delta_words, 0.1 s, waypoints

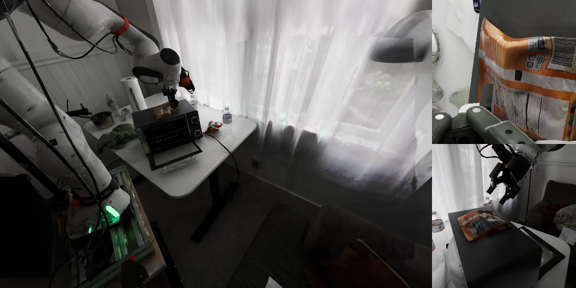R -283 368 863, -33 73 59, 47 67 -57, 74. Camera 657, -4 62 78, 100 7 0

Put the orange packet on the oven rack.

R right 55 up 10 away 19 tipnear 2 ccw 9 tipright 14 close 12
